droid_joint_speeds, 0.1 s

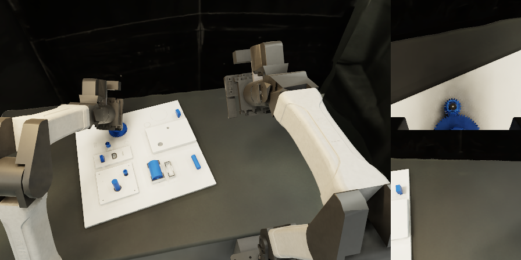R joints 0 73 70 -42 0 0, 331 -252 204, 71 0 -71, 0 -100 0, 74. L joints -14 117 80 -10 0 0, 494 127 34, 67 -17 -73, -25 -97 0, 30. Camera -123 -30 716, 63 -12 -77, -18 -98 0

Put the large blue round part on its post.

[0.00, 0.00, 0.00, 0.00, 0.00, 0.00, 0.00, -0.01, 0.04, 0.00, -0.03, -0.01, 0.01, 0.40]
